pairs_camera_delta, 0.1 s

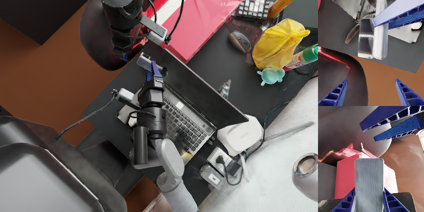R -28 -129 667, -12 -92 37, 40 -39 -83, 36. L -90 -177 647, 1 31 95, -33 90 -29, 70. Camera 873, 2 -7 -100

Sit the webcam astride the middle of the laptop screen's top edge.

R: position x=+8 y=+0 z=-12 rotation rx=-2.8 ry=-3.7 rz=+1.8 grip=-36 | L: position x=+0 y=-3 z=-5 rotation rx=+0.0 ry=+0.1 rz=-0.1 grip=+1
